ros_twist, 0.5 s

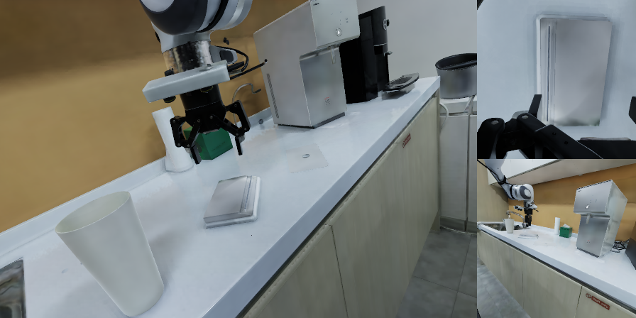R 607 191 103, 1 1 -100, 76 64 1, 83. Camera 205 457 254, 75 -58 -32, -66 -70 -27

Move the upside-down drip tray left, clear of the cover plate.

twist: {linear: {x: 0.000, y: 0.000, z: 0.000}, angular: {x: 0.00, y: 0.00, z: 0.00}}
gripper: {position: 0.083}
